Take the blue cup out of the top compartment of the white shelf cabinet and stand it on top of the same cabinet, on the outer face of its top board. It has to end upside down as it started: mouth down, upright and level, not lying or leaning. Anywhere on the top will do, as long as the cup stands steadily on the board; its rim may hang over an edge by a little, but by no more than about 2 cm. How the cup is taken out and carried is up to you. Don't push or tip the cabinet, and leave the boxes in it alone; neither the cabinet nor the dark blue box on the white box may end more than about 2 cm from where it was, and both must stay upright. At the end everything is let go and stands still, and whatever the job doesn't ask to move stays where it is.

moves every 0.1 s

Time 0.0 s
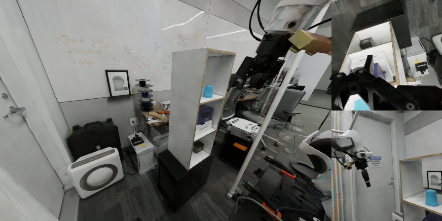C524 R577522348492597521404498473088e655445239

R503502511502500501500
R507503523505500503500
R514507545509501505500
R521510563513501507500
R526513574515501507500
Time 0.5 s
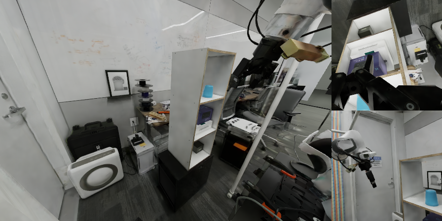C524 R579524360486594531404494474088e652443242

R527514578515501507500
R525515579516502506500
R522515579516502505500
R520516580516501503500
R518518580516500501500
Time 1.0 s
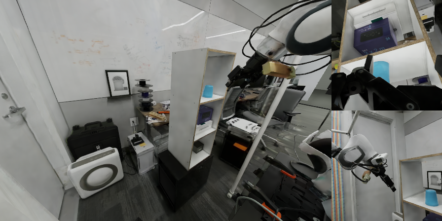C524 R587528388479583551404490476088e643435257

R515519583517498500500
R511519586517497498500
R506519581516495497500
R502519576515495496500
R498516561512495496500
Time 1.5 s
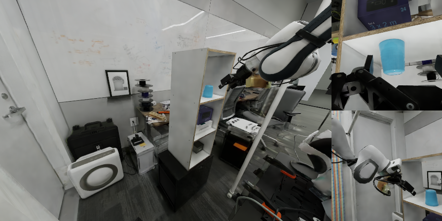C524 R590534413477571566404496471088e634430285

R496512549509495497500
R496506533506496498500
R498500521504498499500
R501496513
R501494508
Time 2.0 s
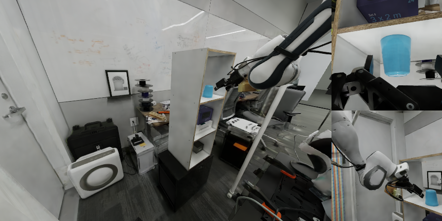C524 R588537422476568569405499468088e629432298

R502494506
R502495505
R502496504
R502498503
R501499502
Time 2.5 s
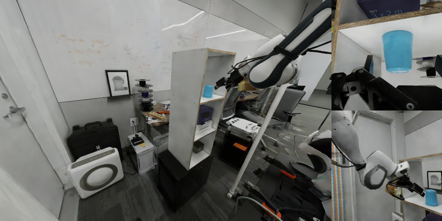C524 R589536423476567570405499468088e629432298

hold
hold
hold
hold
R497503508
R494504516501499500500
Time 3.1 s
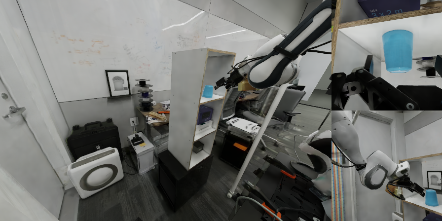C524 R588536424476567570405500468088e629432299

R490507527502499500500
R487510536
R486513541502500501500
R484514543503500501500
R487511533
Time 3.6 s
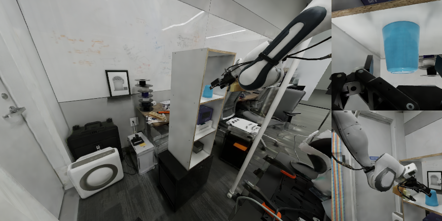C524 R585539435475565572406500467088e626435310

R487511530
R488509527
R488507525502500501500
R489505520
R490505517
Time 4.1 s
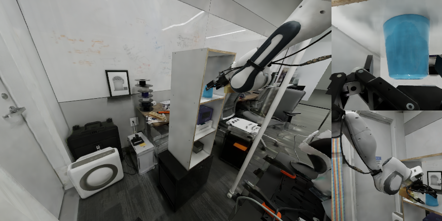C524 R582542444475564573406501467088e623439319

R490505514
R491503512
R491502511
R491502509501500501500
R491502509
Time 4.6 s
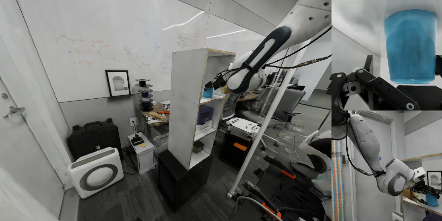C524 R581543448475563573406501467088e622442322

R491503508
R492502507
R493501504
R493500502
R494499501
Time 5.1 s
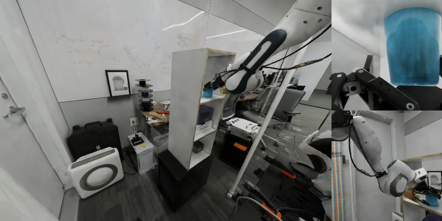C524 R581544450475563574406501466088e621443324

R494499500
R494499500
R495499499
R497500499500501501460
R499500500500501501460
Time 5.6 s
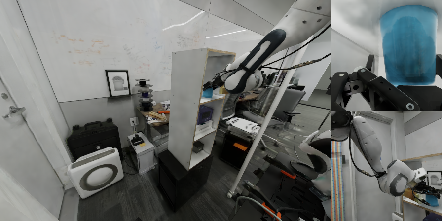C524 R579544450474562574406500466079e621443324

R500500500500501501460
R500500500500501500460
R501500500500501500460
R500500500500500500460
R501500500500499499460
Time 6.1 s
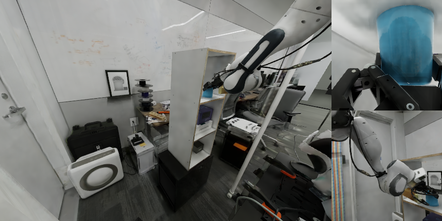C524 R579544450474562574405499467066e620443324

R502500500
hold
hold
hold
hold
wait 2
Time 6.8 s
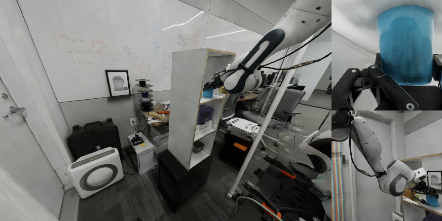C524 R579544450474562574406500467066e620443324

hold
hold
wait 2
R501494497
R502488494
R508482481
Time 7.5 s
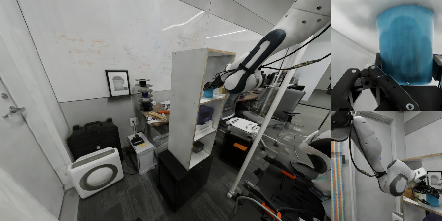C524 R579543450474562574406501466066e621443323

R513476469500501501490
R512480469
R515479460
R517479454499502501490
R520478448
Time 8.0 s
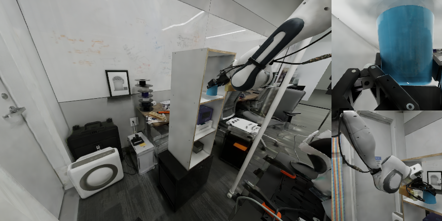C524 R584537442474562575406501467066e624438315

R516481456
R519472450
R522463445499502501490
R524449442499503501490
R525439440498504500490
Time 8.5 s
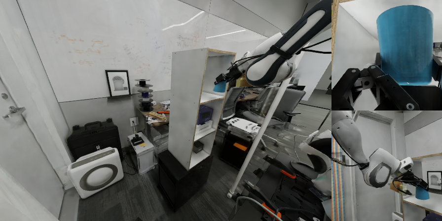C524 R590526429475561576405501468066e630432298

R518452451498503500490
R515447456498503501490
R513444460498503501490
R510436466497503501490
R508427470498503501490
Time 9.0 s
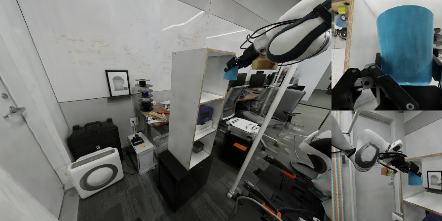C524 R595505419478561576404502471066e638431272

R504422476498503502490
R501420482498502502490
R496421490498501502490
R492423497498501502490
R484429510498500502490
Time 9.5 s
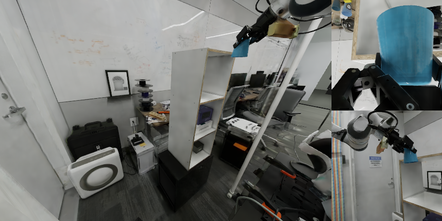C524 R597475416480560577404503473066e643434257

R477434520497500503490
R470451530497499503490
R465467538496498503490
R462480543496498502490
R468491535496498502490
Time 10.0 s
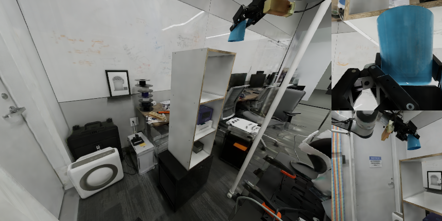C524 R591457425480560577404503472066e641432264

R467497536496498502490
R466500537496498503490
R466500535497498503490
R464505537497497503490
R465509536497497503490
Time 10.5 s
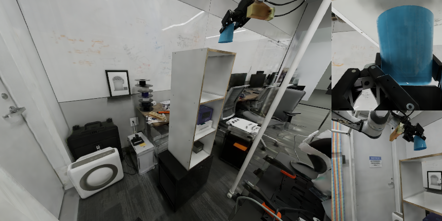C524 R583458437479561576405504470066e636430278

R468510531498498503490
R473514525498498503490
R477515518499498503490
R481515513500498504490
R483511508500498504490
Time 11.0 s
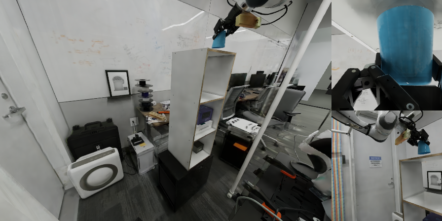C524 R578464445478563575405503469066e632430287

R485510505500499504490
R486509502500499503490
R487509500500499503490
R488510499500499503490
R489509498500499503490
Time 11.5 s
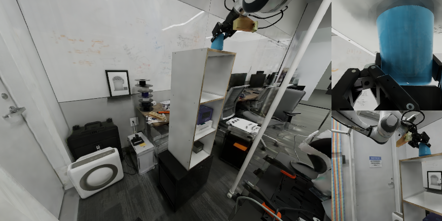C524 R577467446478563574405503469066e632430289

R490510498500499503490
R490510498500499503490
R490508498500499503490
R490506498501499503490
R491504497501499503490
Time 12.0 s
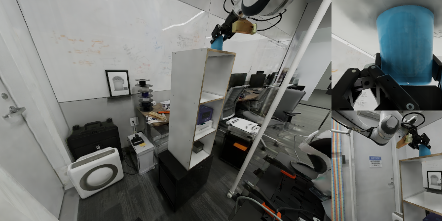C524 R577469446477563574405503469066e632430289

R491503497500499503490
R491503497500499503490
R491503497500499503490
R492503497500499503490
R493503497
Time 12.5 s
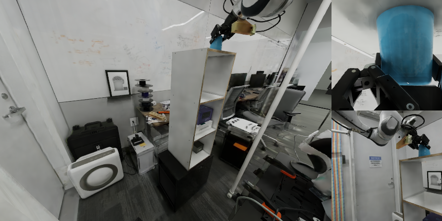C524 R575469446476562575405501468066e631430289

R496503498
R498503498
R499503499
R500503499
R500503499
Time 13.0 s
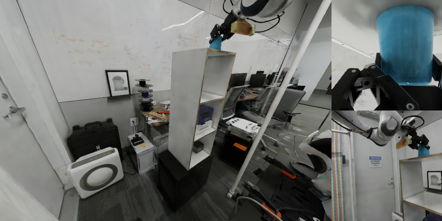C524 R575469446475562575405500468066e631430289

R500503499
R500503499
R500503499
R500503499
R500503499
R500503499499500500523
R500503499499500500523
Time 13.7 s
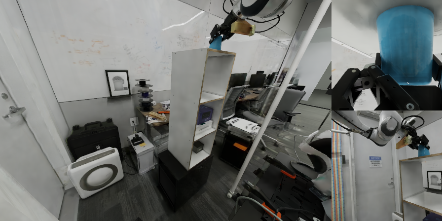C524 R574470446475562574405500468070e631430289

R500503499499500500523
R501499500500500500515
R501492502
R502490503
R502490503
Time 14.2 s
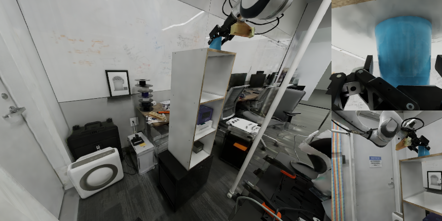C524 R574472445475563574405500468088e631430289

R502492502
R502494502
R502497501
R502499500
R502501500
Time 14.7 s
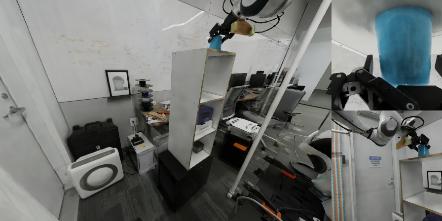C524 R574470445474562574405500467088e632430289

R505497492
R507493484
R511484467
R516479452
R519477440
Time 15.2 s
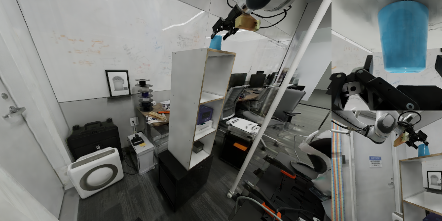C524 R577464440474560575405500468088e634430283

R521476433
R518481437
R515487443
R508497460
R503504474
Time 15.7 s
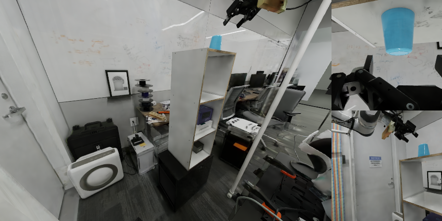C524 R583454423474560576405500468088e640431266

R500509486
R498511492
R498510494
R498508495
R498505495
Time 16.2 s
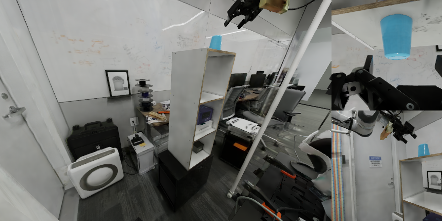C524 R583456421474561575405500468088e641432264

R499502496
R500500497
R501499498
hold
hold
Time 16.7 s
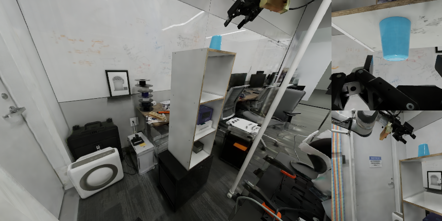C524 R583456420474562574405500467088e641432264

hold
hold
hold
hold
hold
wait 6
